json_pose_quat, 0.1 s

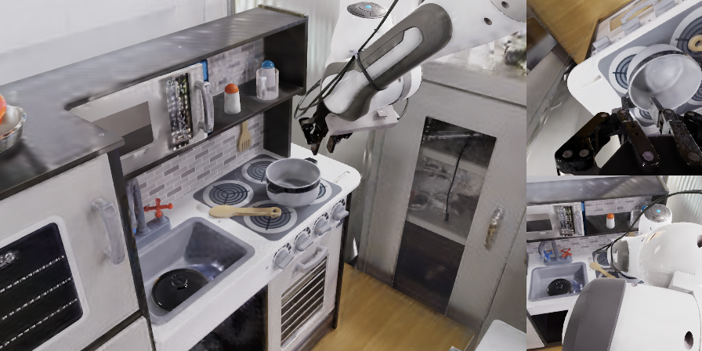R 612 -266 194, 29 -14 -95, 51 86 3, 33. Camera 82 531 737, 56 -63 -54, -75 -66 -1
{"arm": {"position": [0.612, -0.266, 0.194], "rotation": [0.161, 0.263, 0.951, -0.027], "gripper": 0.033}}

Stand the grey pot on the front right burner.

{"arm": {"position": [0.610, -0.273, 0.195], "rotation": [0.147, 0.270, 0.951, -0.040], "gripper": 0.034}}
